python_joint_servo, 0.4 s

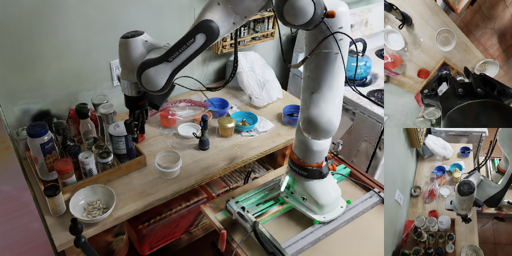R joints 40 7 9 -125 3 134 6, 353 430 173, -3 6 -100, -65 76 6, 46. Camera -549 781 915, 68 -42 -60, -53 -85 0
arm.servo_j([0.704, 0.123, 0.162, -2.184, 0.046, 2.335, 0.113])
arm.gripper.move(0.046)

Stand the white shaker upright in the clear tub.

arm.servo_j([0.760, 0.338, 0.171, -1.852, -0.049, 2.199, 0.156])
arm.gripper.move(0.059)
